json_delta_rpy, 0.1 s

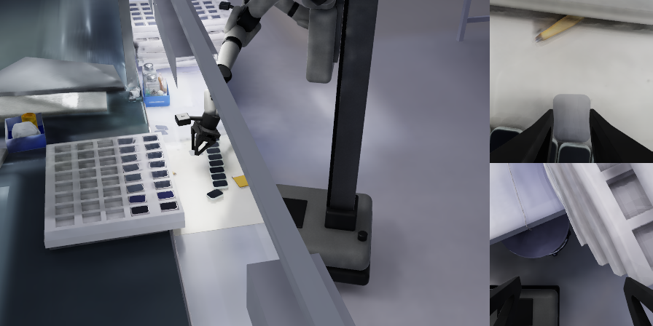R 433 -307 145, 50 -1 -86, 0 -100 2, 89. L 373 512 57, 38 22 -90, 53 -85 2, 31. Base. Camera -117 2149 1079, 17 -83 -53, -98 -20 0

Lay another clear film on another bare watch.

{"left": {"position": {"x": -10.9, "y": 11.0, "z": 1.8}, "rotation": {"roll": 0.5, "pitch": 0.7, "yaw": 0.2}, "grip": 0.32}}
